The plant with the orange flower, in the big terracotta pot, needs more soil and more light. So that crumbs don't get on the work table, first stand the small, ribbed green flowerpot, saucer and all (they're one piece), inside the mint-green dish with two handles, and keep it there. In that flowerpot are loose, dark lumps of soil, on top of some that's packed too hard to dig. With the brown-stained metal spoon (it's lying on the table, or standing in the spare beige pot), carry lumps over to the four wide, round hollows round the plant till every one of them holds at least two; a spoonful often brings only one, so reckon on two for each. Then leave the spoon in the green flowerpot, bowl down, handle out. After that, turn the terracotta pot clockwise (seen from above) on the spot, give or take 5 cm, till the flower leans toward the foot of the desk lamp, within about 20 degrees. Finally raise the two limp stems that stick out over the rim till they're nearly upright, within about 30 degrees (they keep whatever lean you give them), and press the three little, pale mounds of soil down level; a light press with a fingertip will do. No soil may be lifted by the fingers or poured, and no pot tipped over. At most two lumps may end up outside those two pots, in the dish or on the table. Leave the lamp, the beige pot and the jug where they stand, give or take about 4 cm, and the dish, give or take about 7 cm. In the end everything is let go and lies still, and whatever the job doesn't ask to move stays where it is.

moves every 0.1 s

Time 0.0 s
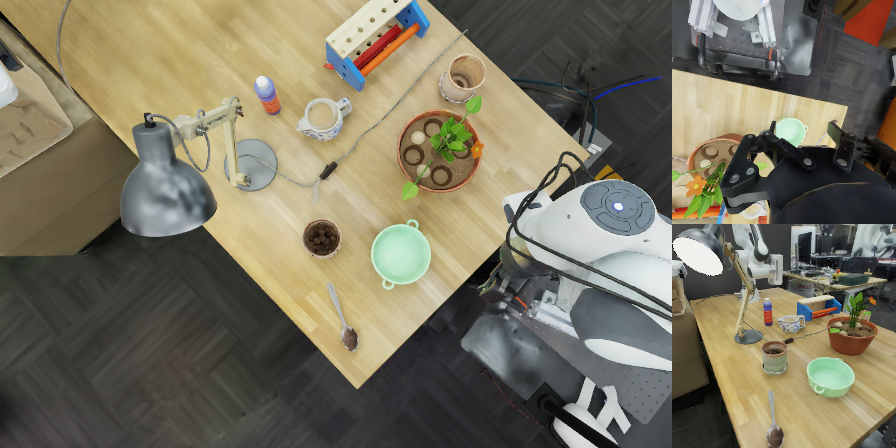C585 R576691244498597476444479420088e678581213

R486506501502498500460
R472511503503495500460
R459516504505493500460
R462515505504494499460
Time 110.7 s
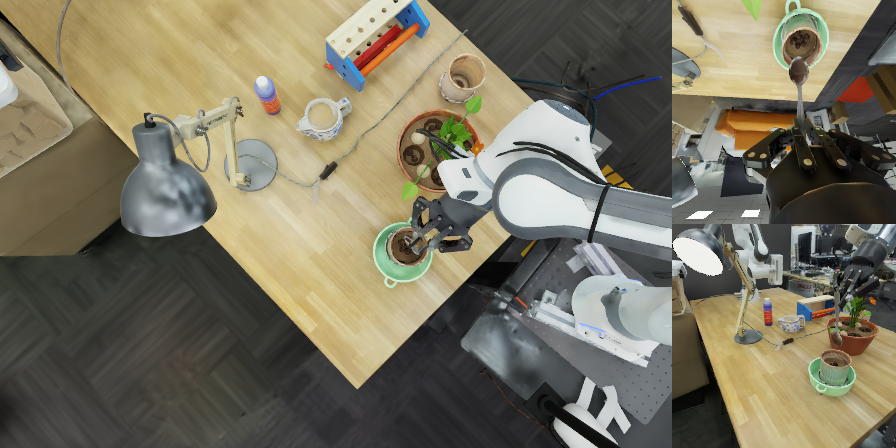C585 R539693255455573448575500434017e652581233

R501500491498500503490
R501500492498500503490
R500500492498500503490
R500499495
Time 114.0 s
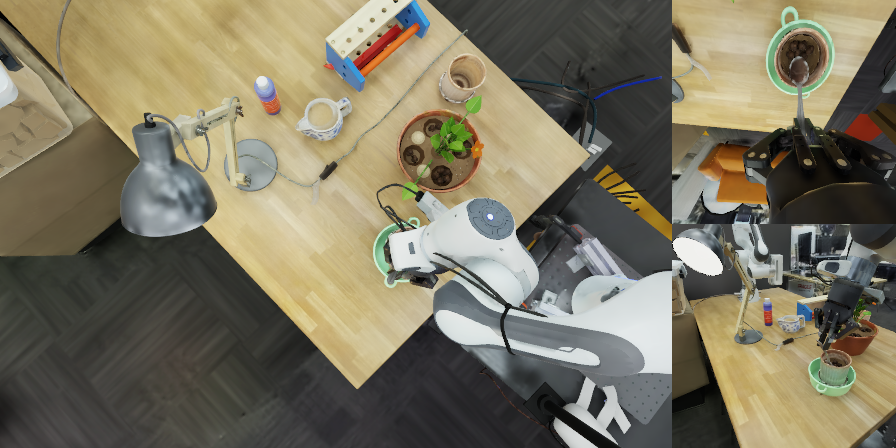C585 R532719243474593474576503435017e633585225

R497515503506501491490
R499516505506502491490
R500516506505502491490
R500514506504502493490
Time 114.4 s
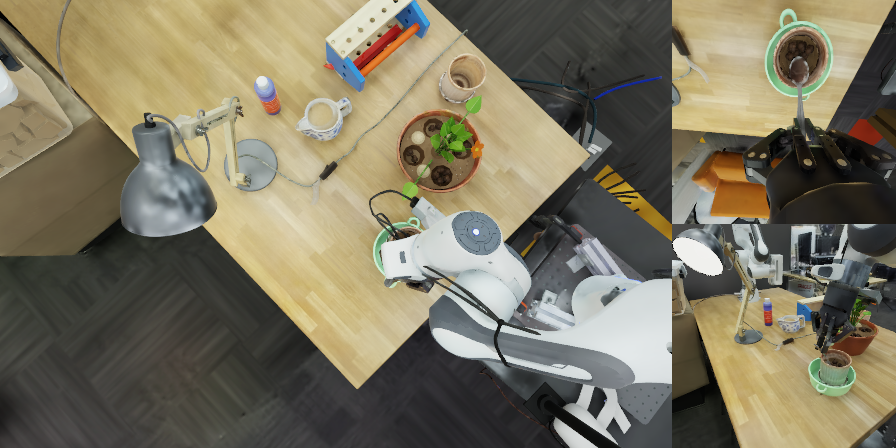C585 R531722241479596479576502435017e631586223

R501512507503501494490
R501509507502501495490
R501508507502501496490
R501507507501501496490
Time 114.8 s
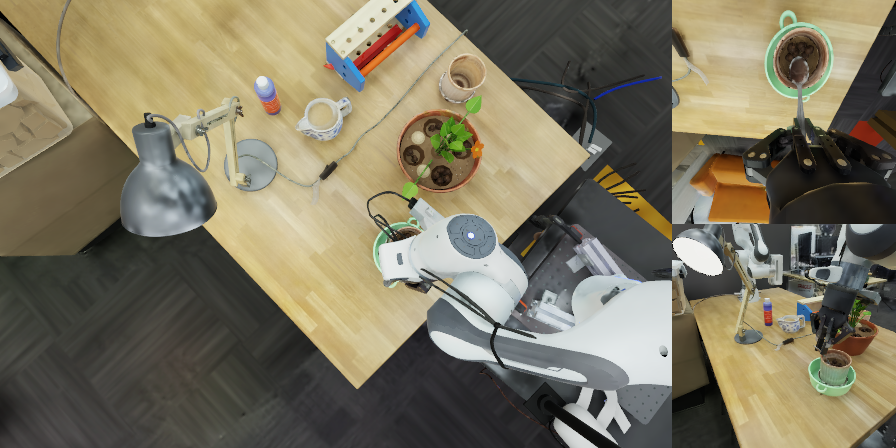C585 R531722241481596480576502435017e629587223

R501507507501501496490
R501506506501501497490
R501505503
R501503501
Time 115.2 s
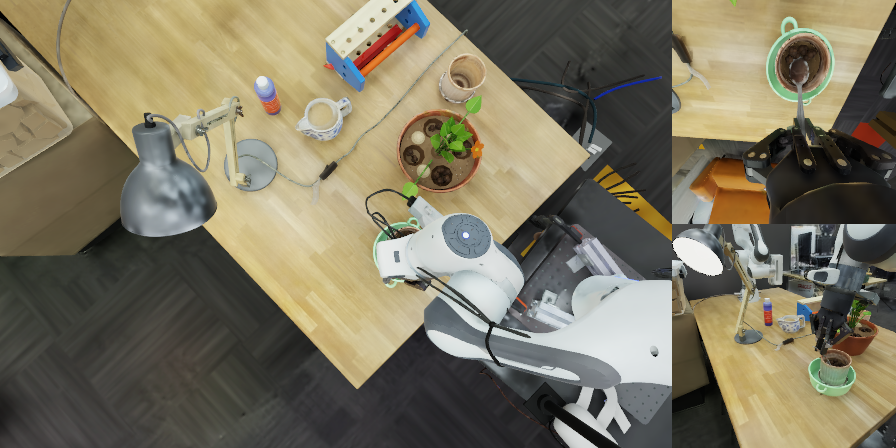C585 R531724243482597482575501434017e628587223

R502501500
R502501500
R502501500
R502501500
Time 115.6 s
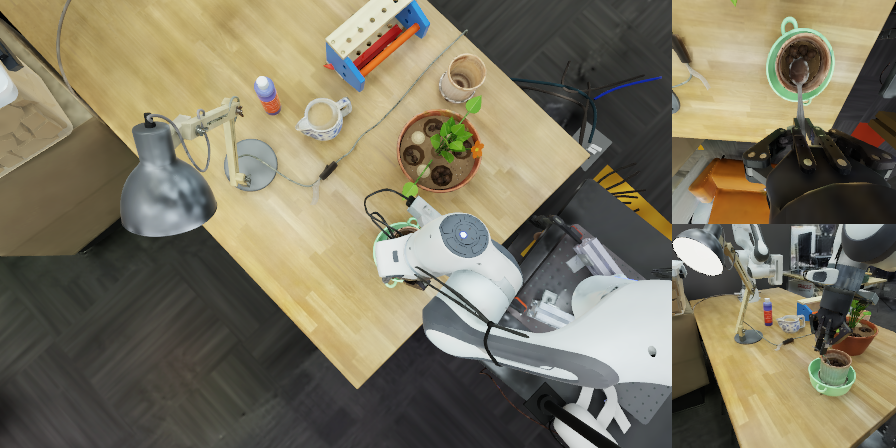C585 R531724243483597482575501434017e627588223

R503501499
R503501499
R503501500
R503501500
R502501500
R502501500500500500514
R502501500500500500510
R502501500500500500510
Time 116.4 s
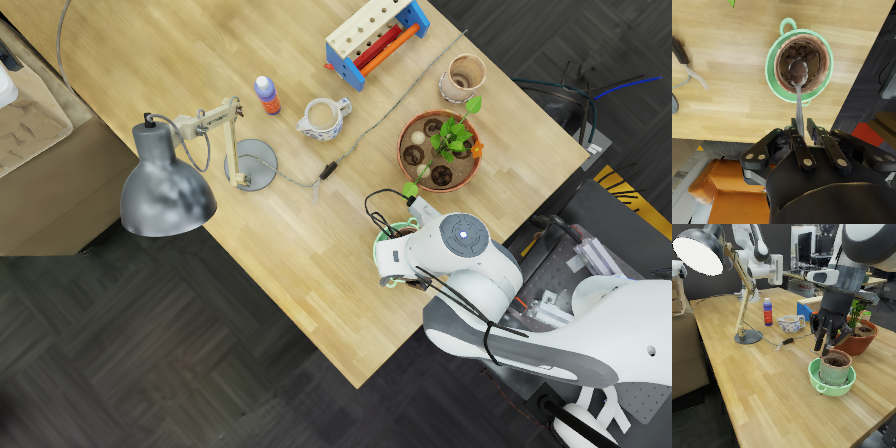C585 R531724243483597481575500434024e627588223

hold
R498497499
R497496499
R497496499
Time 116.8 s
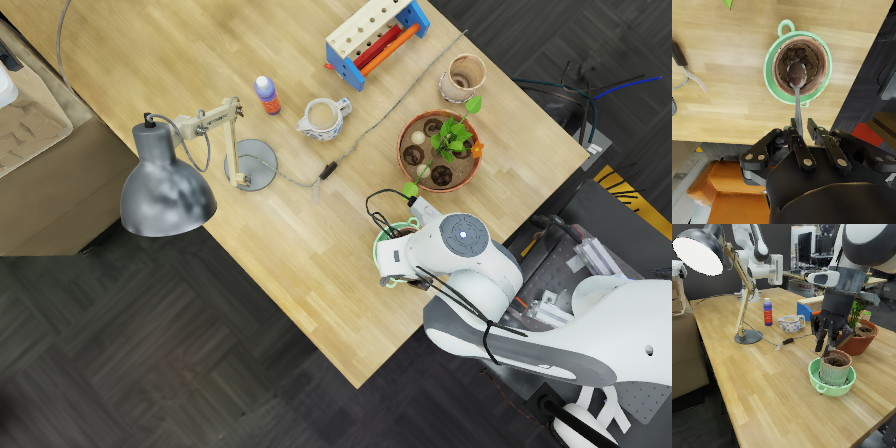C585 R532725243484597481575500434026e627588223

R497496499
R497496499
R497496499
R497496499
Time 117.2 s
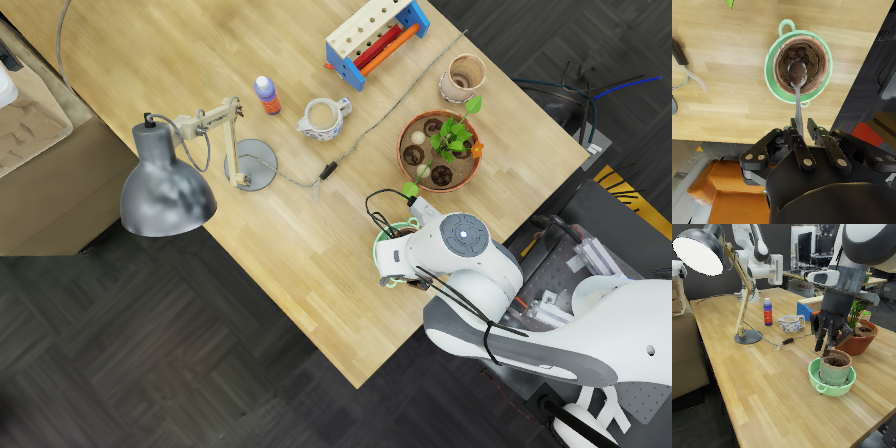C585 R532725243484597481575500434026e627588223

R500484504
R502472508
R498471522500500498500
R494475533498500496500
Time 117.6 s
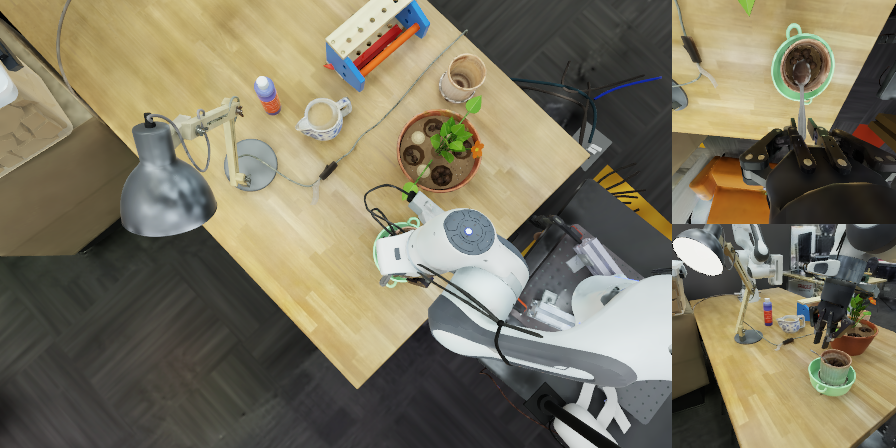C585 R531720245482597483576502435026e630586224

R492483538498501495500
R488492543498501494500
R484500544499499493500
R481506545500498492500
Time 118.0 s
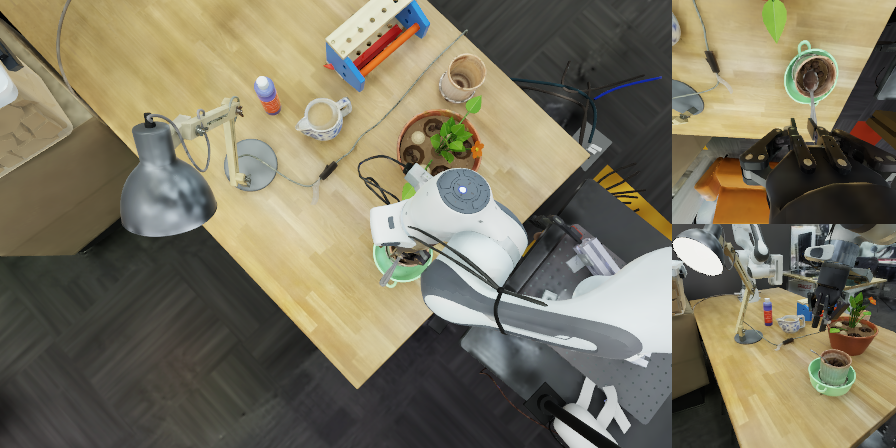C585 R528712256484597480575499434026e630587227

R484510534501498493500
R483512535501498493500
R482511536500497492500
R480509543500497492500
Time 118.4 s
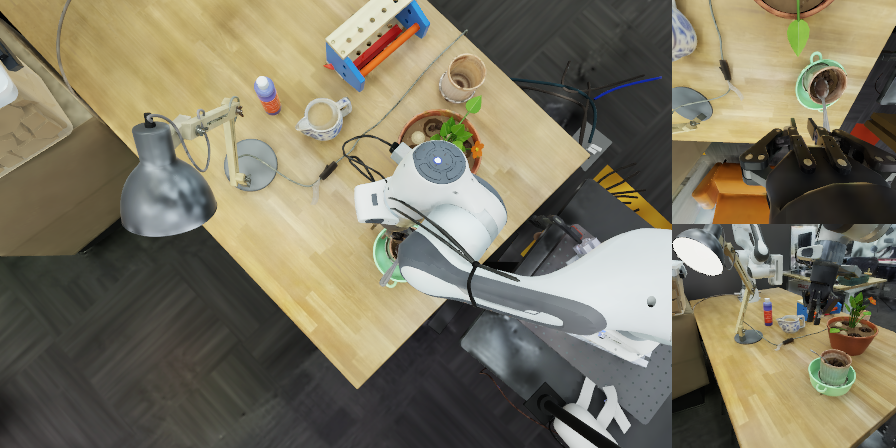C585 R523712268488597480575496435026e622591229

R484508535500497493500
R485509538500497493500
R486509539500497493500
R485509545500497492500
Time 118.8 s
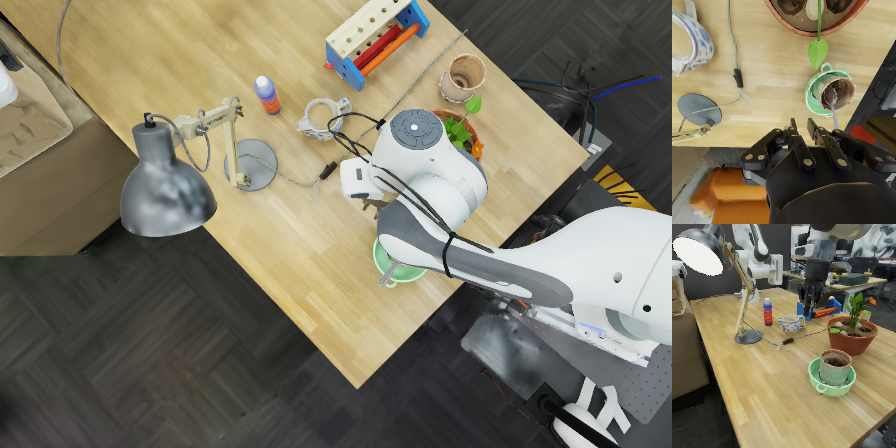C585 R519712278492598480576493435026e615596232

R487509550500497492500
R490510553500497491500
R492511553500497491500
R496511553500497490500
